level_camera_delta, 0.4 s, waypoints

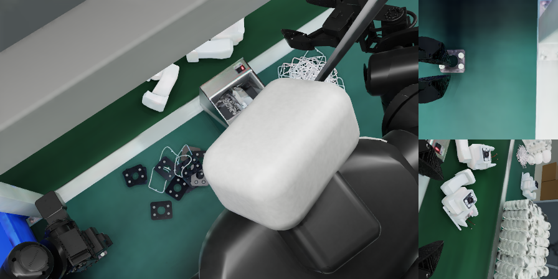R 185 900 498, -64 59 49, 61 1 79, 92. L -265 1109 -12, 1 100 -1, 81 0 58, 15. Camera 1128, 0 97 23, 100 0 0

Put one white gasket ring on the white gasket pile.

L552419540500500500501
